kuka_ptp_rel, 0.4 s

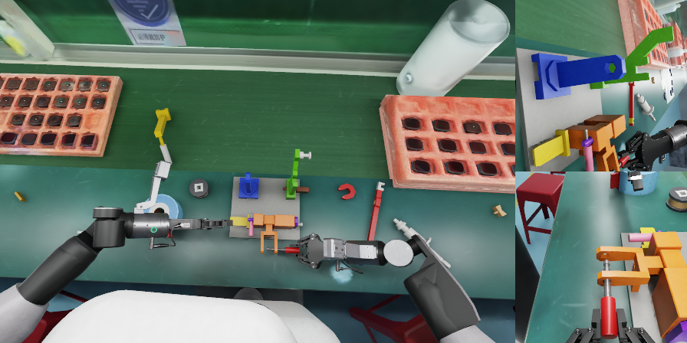R joints -35 53 -4 -108 16 -12 60, 186 -132 66, 2 87 -49, 100 -3 -3, 15. L joints 20 56 15 -122 -109 48 4, 242 66 128, 11 -87 -49, -8 -50 86, 69. Camera 142 -32 841, 33 1 -94, 4 -100 0

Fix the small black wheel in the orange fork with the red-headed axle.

R: PTP_REL {A1 -0.49, A2 1.87, A3 -0.38, A4 0.16, A5 1.23, A6 -0.93, A7 -1.13}
R: GRIP(0.0)
L: GRIP(70.4)
